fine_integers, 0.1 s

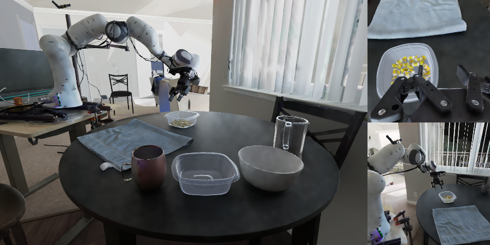R 618 163 122, -21 -69 -69, -90 41 -14, 67. Camera 1003 -863 313, -29 91 -29, 95 30 0
61835,16312,12184,12681,-21027,6990,6728

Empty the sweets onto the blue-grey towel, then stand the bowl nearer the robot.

61498,14416,8932,13665,-20613,7289,6773
